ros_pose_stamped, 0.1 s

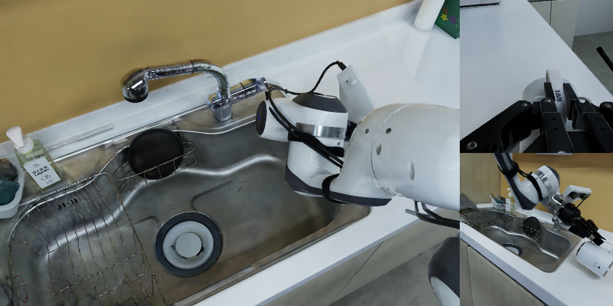R 544 -204 132, -27 -91 -33, -96 29 -3, 16. Camera 239 391 815, 51 -27 -82, -48 -88 0
pose: {position: {x: 0.5435, y: -0.2042, z: 0.1320}, orientation: {x: 0.476, y: -0.661, z: 0.355, w: 0.459}}
gripper: {position: 0.0158}

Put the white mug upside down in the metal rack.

pose: {position: {x: 0.5442, y: -0.1615, z: 0.1709}, orientation: {x: 0.455, y: -0.712, z: 0.332, w: 0.419}}
gripper: {position: 0.0002}
